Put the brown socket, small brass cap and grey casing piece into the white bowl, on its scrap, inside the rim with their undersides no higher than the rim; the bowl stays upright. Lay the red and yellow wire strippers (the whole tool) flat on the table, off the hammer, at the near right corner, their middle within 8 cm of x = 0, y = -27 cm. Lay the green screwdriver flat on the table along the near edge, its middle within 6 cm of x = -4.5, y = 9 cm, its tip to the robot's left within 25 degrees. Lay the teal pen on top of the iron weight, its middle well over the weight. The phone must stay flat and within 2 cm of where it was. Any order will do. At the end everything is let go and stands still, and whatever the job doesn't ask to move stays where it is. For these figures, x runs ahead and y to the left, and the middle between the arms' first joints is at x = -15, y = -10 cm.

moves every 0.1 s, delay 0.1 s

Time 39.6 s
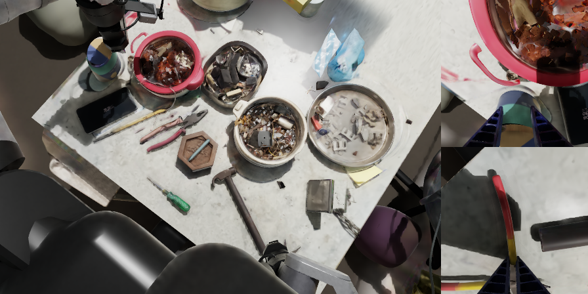C579 R535722219499600500472500596009e585627190 L436699361500600501516501401032e410597311

Re499504496 L498500507499501500500
L497501506
L498501505
L499500502
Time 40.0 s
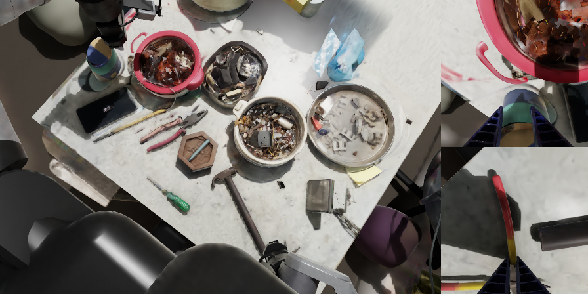C579 R535722219499600500472500596009e584627189 L434700363500600500515500401032e411599311

hold
hold
hold
hold
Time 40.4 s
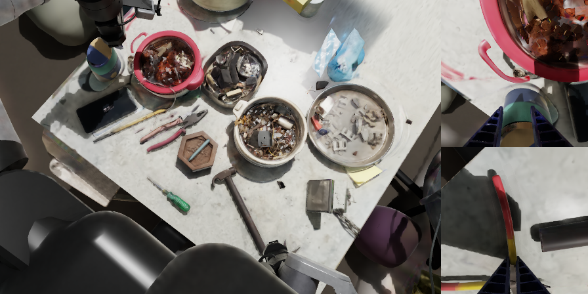C579 R535722219499600500472500596009e584627189 L434700364500600501515500401032e412599312

R500500501500500500518 L502515500
R500500501500500500518 L502530499500499499500
R500501500500500500514 L500536498500499498500
R500494500 L498535499500498499500
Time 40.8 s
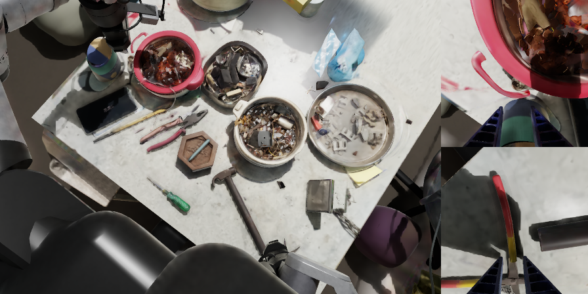C579 R535722219499600500472500596024e584627189 L436707363502600500515500401032e414604312

R501488500 L499536499501498499500
R500489501 L499525499
R505481501 L497517499500499500500
R509471501 L500514501
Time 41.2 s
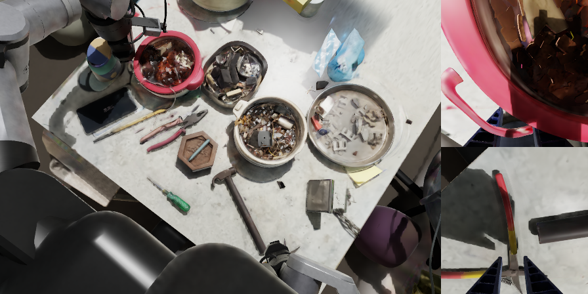C579 R535718219499600499472500596025e586625188 L436719363503600501517500401032e417611311

R507477504 L500511500
R513482504 L499504501
R521482503 L499501502
R523482506
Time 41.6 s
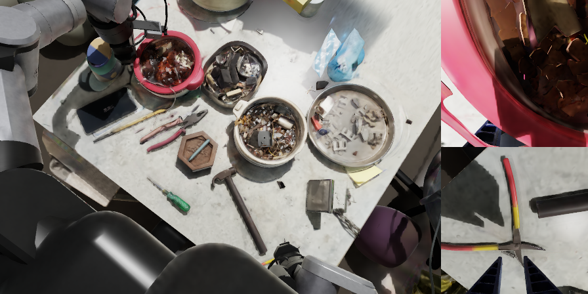C579 R540709219499600499472501596025e589617187 L436722363503600501517500401032e419614311

R512489504
R509492503 Le497504498
R509492502 Le497504498
R511491503
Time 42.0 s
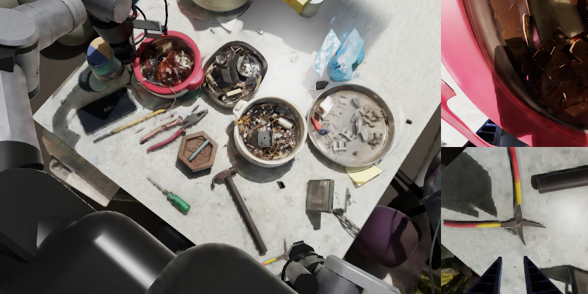C579 R546705220499600499472500596025e592610183 L436722363504600501517500401032e419615311

R509493503
R507494502
R506495502
R505496502
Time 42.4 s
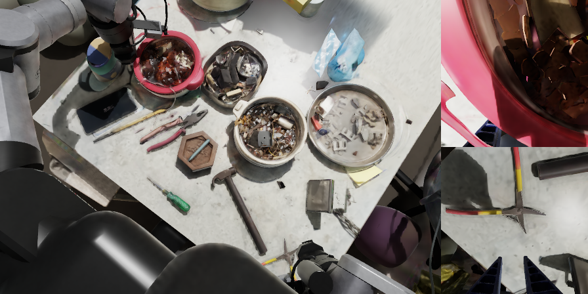C579 R550702221499600500472500596025e593606181 L436722363504600501517500401032e419615311

R505496502
R505496501e502488502
R505497502e502488504
R503499500
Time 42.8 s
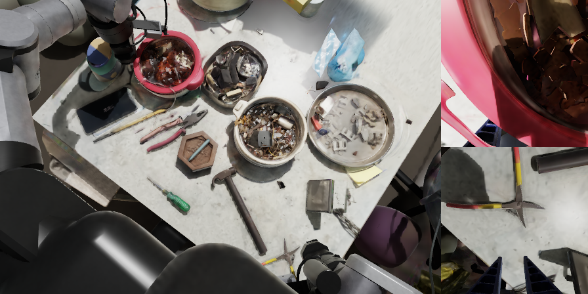C579 R552700221499600500472500596025e593603180 L436722363504600501517500401032e419615311

hold
hold
hold
hold
L500500500500500499467
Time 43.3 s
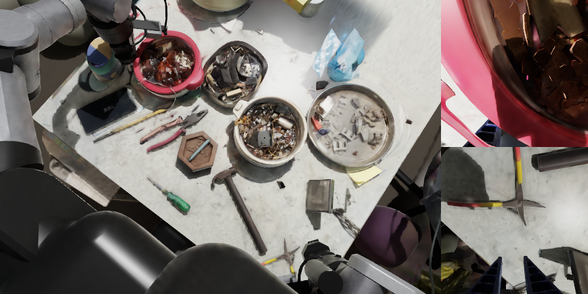C579 R552700221499600500472500596025e593602181 L436722363504600501517500401032e418615311

L500500500500500499467
L500499500500499500480
L500499500500499500481
L500500500500501500481
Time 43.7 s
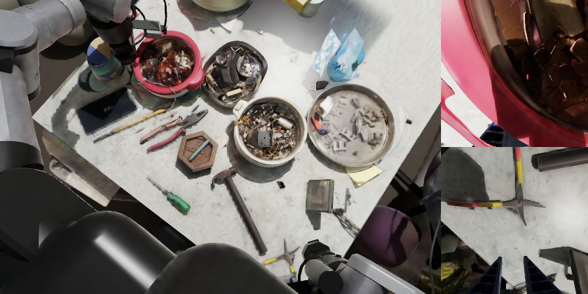C579 R552700221499600500472500596025e593601181 L436722363504600501518500402019e418615311

L500500500500501500481
L499490500
L499480500
L498462500
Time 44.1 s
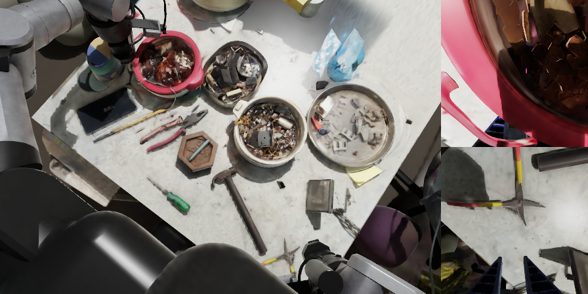C579 R552700221499600500472500596025e593601181 L435719363504600501518500402019e416613311

L499450498
L507446496500497499490
L517450492500493499490
L528470489500491498490
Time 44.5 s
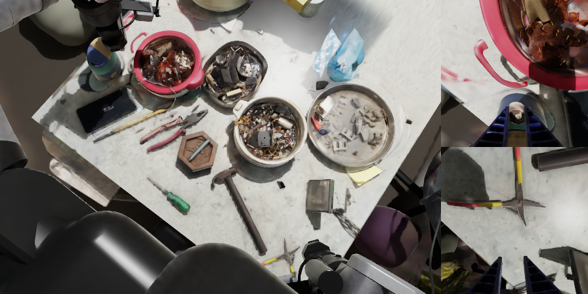C579 R552700221499600500472500596025e593601181 L435700362504600501523500403019e410600310

L534488487500490499490
L535496484500491499490
L535498483500491499490e505506502
L534500483500491500490e506509503
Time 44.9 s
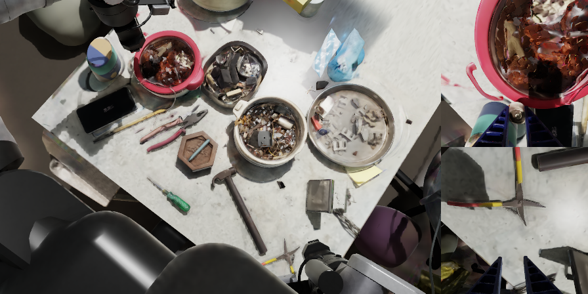C579 R552700221499600500472500596025e593601181 L448694357505600502538500408019e410596311

L536501482499491499490
L523500489499495499490
L522499490500495499490
L527500487500492500490
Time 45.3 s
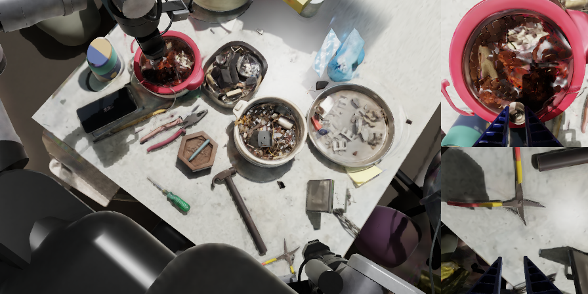C579 R552700221499600500472500596025e593601181 L459695351505600502549499413019e412599312

L535501482500492499490
L522501489500495499490
L521500489500495500490
L527500486500491500490
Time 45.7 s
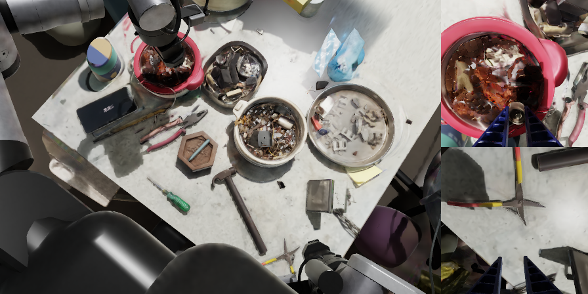C579 R552700221499600500472500596025e593601181 L469695346506600503559499419019e416601313

L535501482499491499490
L521501489499495500490
L521500489500495500490
L526500487500491500490
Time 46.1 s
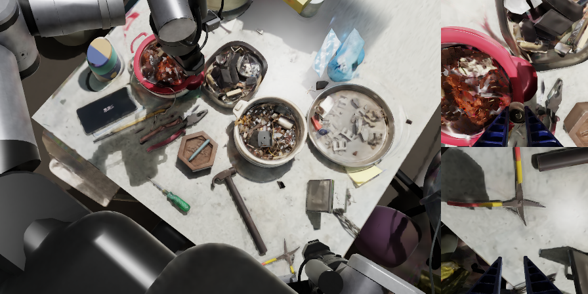C579 R552700221499600500472500596025e593601181 L480695340506600503568498427019e422604315

L534501482500491499490e519515502
L521500490500495499490e512512500
L522500488499495499490
L527500487500491500490
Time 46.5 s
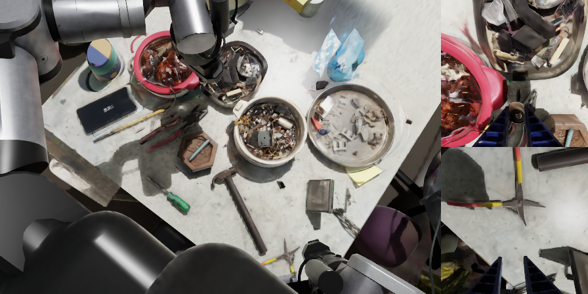C579 R552700221499600500472500596025e593601181 L490695335507600504576497435019e428608315

L535500483500491499490
L520500491500495499490
L520501491500494499490
L527501488500491500490
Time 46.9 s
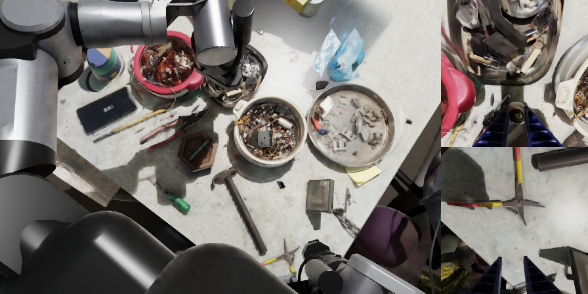C579 R552700221499600500472500596025e593601181 L501695329507600504583496445019e436611315

L534500482500491499490
L520500491500494500490
L520501490500494500490
L526501488500491500490
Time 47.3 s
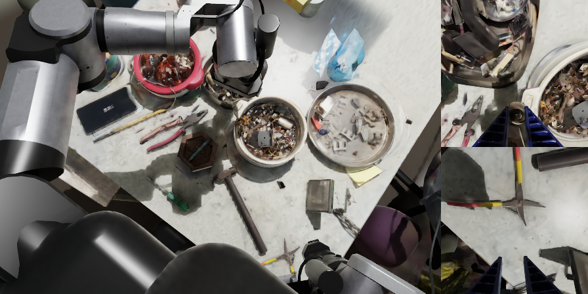C579 R552700221499600500472500596025e593601181 L511696324508600505589495455019e444613314

L534500483499491499490e528513492
L521500491500494500490e518510494
L520506490500493499490
L524513490500490499490
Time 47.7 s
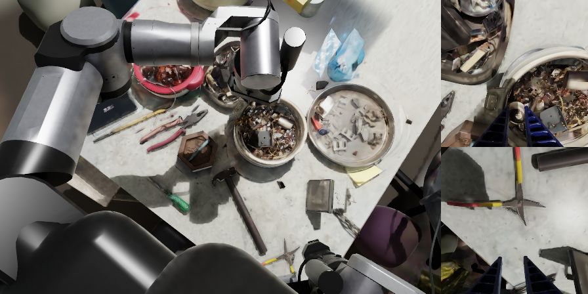C579 R552700221499600500472500596025e593601181 L522696318508600505594494466019e454617312

L528515485499490499490
L517509493500493499490
L509512497500495499490
L505517499500495500490
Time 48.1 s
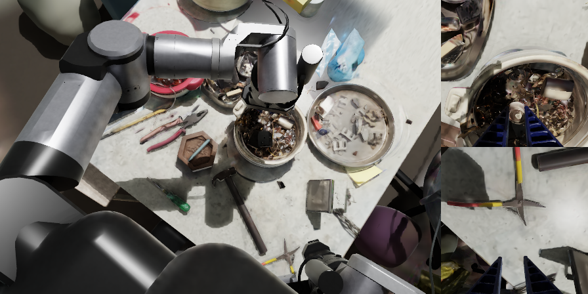C579 R552700221499600500472500596025e593601181 L530701314509599506597492478019e461620308

L503519497500496500490
L502515499500497500490
L502513498500497500490
L502509499
